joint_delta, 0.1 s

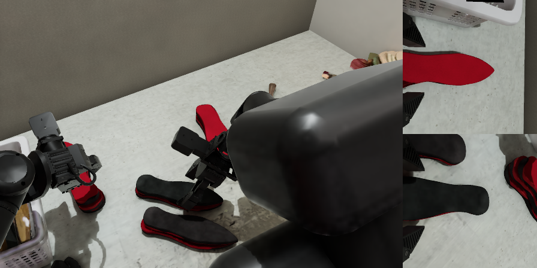R joints -56 -43 76 -111 -86 52 -27, 425 -23 39, 32 38 -87, 77 -64 0, 83. L joints -46 45 -44 -93 111 49 65, 565 219 88, 47 3 -88, 6 -100 0, 71. Camera -13 152 766, 61 -31 -73, -46 -89 0

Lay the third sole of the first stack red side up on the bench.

R500499500498499501498499 L500500500500500500500501
